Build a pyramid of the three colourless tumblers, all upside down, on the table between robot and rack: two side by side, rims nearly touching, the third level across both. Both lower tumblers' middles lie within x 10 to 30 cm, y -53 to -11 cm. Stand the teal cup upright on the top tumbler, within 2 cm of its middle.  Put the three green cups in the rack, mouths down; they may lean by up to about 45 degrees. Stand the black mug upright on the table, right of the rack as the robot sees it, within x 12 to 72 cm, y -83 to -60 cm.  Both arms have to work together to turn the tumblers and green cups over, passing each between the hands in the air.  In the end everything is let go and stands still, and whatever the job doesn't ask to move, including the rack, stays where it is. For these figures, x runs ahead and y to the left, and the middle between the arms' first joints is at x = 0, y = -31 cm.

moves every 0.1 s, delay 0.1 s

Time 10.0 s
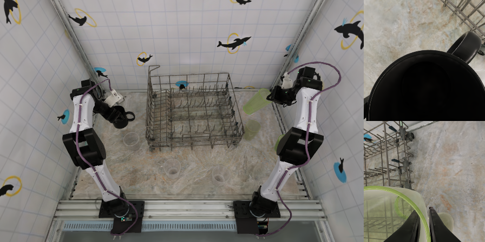C555 R603678408466576555589546493009 L418694397537588531572494430080

R460453475513495523500 L510470454503502499500
R456459477514495523500 L512478454502502498500
R458465479514495522500 L512482456502502498500
R456466481515495521500 L513481457504502499500
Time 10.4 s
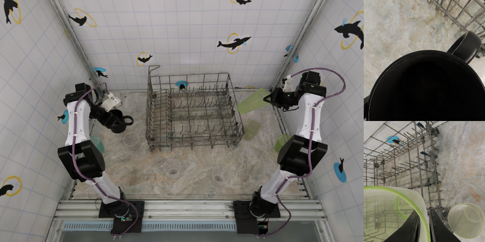C555 R594672399452566558578562494009 L420688385536588531572495430080

R454466483516494519500 L514482457505502499500
R451469482515493519500 L515486457505502499500
R450472480513493519500 L516489459505502498500
R452475479512494519500 L516493461504502498500
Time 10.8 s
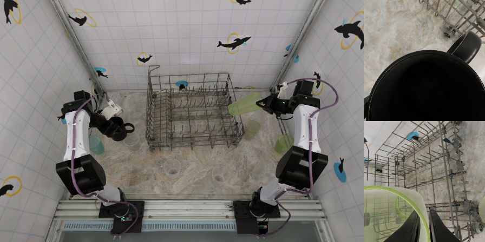C555 R583671393442555560567574497009 L423687373536588531571496430080

R452478477510495519500 L516496463504502498500
R462476483510495515500 L513494472504502498500
R464476483510495516500 L514496475505501499500
R463479481509495517500 L516500475506501499500
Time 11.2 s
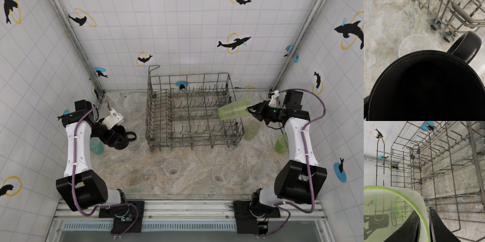C555 R572673386435546560556583497009 L427688363536588531571496430080

R457485474507495519500 L518504472505501499500
R463480478507494516500 L515500479506501499500
R464476479509494518500 L514503484507501499500
R464476478510494519500 L515509484507500499500
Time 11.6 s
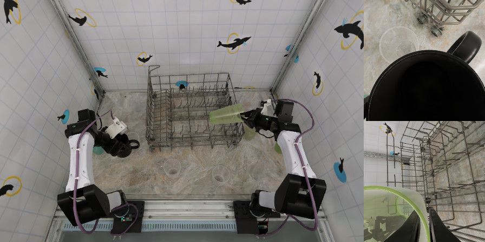C555 R562676380429538559544590495009 L431692355537588531571496429080

R460480472509494521500 L517513482507500499500
R459476470511494522500 L519515484508500499500
R460471470513494523500 L517517488508499500500
R464470472514495521500 L516517492508499500500
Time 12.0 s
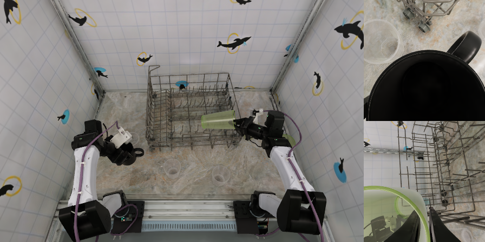C555 R551679372422525558527596493009 L436699347537587532570496428080

R467471472513495521500 L514519494507499499500
R469473473512497520500 L513520495506498498500
R470476471511498520500 L513522495505498498500
R479474479511500516500 L510513499505499498500
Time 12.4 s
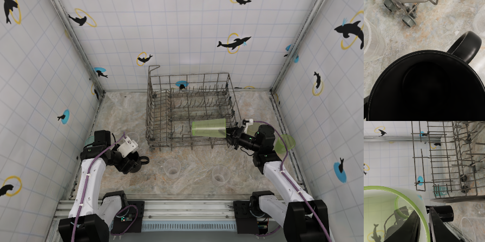C555 R539681362415511552509599494009 L441709342538587531569495428080

R483477481510500514500 L507510501505499498500
R486479483509501513500 L505508504506498499500
R484486480507499511500 L506510502506499499500
R490484485508500509500 L505505502505499499500
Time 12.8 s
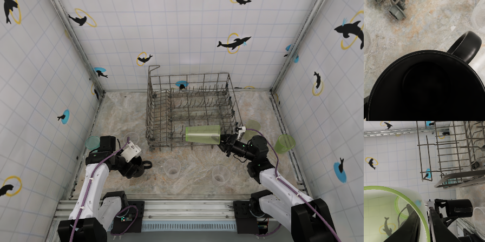C555 R531683355413503549499600491009 L444716339539587529569493428080

R497478493510502508500 L502505505505499499500
R502475498511503507500 L501506507506499499500
R503476498511502506500 L501505506506500499500
R502478497510501504500 L501505506505500499500
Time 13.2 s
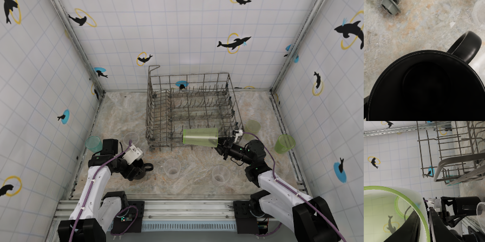C555 R529683354413501550495599490009 L444720338539588529570492429080

R502481496510501504500 L501503507506500499500
R502481496510501504500 L501503507506500499500
R501482496509500503500 L501501506505500499500
R500485496507500503500 L501500506505500499500
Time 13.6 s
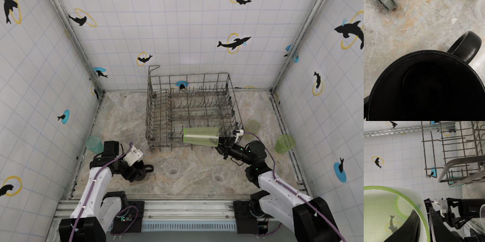C555 R529682353414497551493600494009 L445723338539588529570492429080

R500489497505500502500 L501500507505500499500
R500494499 L501503505505500499500
L501504505504500499500
L501501505504500499500
